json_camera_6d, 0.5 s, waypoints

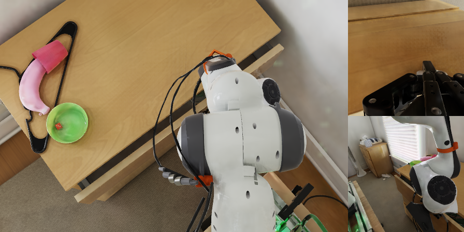R 91 -3 1493, -45 17 87, -73 49 -48, 0. Camera 1398, 0 -20 -98
{"arm": {"position": [0.091, -0.003, 1.493], "rotation": [0.509, 0.855, 0.097, -0.731, 0.489, -0.476], "gripper": 0.000}}

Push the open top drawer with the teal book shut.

{"arm": {"position": [0.068, -0.044, 1.500], "rotation": [0.451, 0.878, 0.161, -0.732, 0.467, -0.496], "gripper": 0.000}}
